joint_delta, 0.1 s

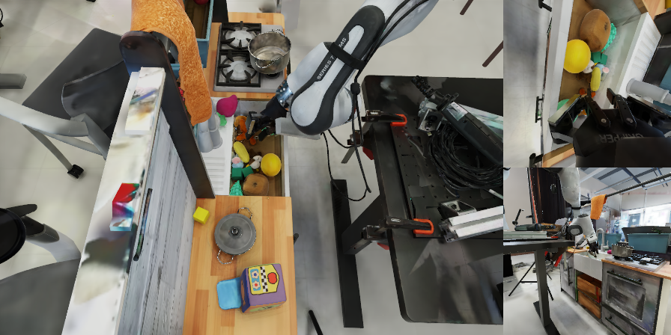R joints -43 74 28 -104 14 197 19, 632 -146 -6, 49 12 -86, 82 27 51, 43. Camera 619 362 786, 2 -46 -89, -100 -6 1

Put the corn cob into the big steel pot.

R541567485603514475515499
